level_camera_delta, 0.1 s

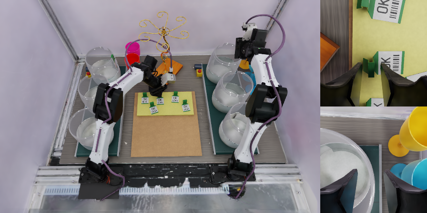R 404 761 750, 3 57 82, 100 -7 2, 42. L -21 907 598, 59 80 3, 7 -2 -100, 27. Camera 955, -2 87 49, 100 2 0

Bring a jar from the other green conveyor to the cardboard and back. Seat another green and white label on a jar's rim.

R499495500501500500499 L499497501501500500499
